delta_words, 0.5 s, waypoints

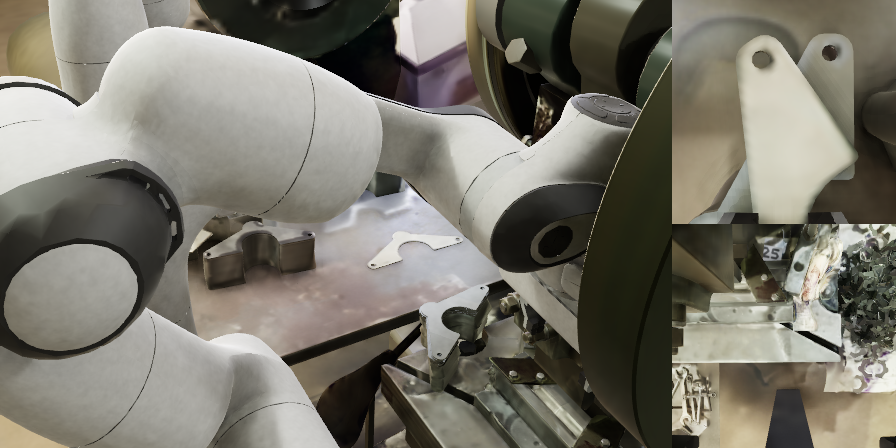R 233 596 614, 1 100 1, 43 1 -90, 78. L -234 821 1226, 1 100 1, 43 1 -90, 21. Camera 906, 0 58 82, 100 1 0

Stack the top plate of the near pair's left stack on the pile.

L right 196 up 19 away 4 cw 18 tipleft 1 close 5
